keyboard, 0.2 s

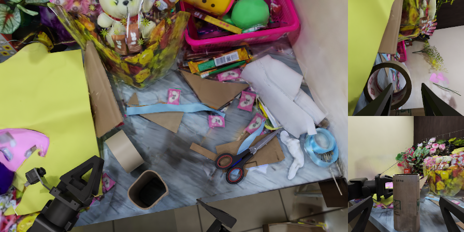R 16 540 -24, -69 -38 61, 66 0 75, 99. L -170 557 98, 53 -4 85, 8 -99 -10, 42. Camera 642, -1 94 34, 100 1 0

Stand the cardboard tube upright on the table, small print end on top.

esc
